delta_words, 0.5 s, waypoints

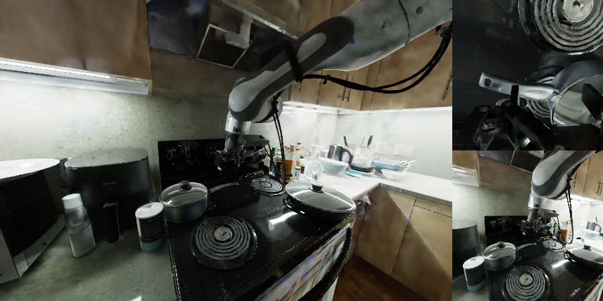R 12 199 510, -15 98 8, -73 -5 -68, 72. Camera 377, 0 20 98, 100 -2 0

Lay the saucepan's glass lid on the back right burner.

R left 173 down 7 near 11 tipaway 5 ccw 6 tipleft 1 close 1
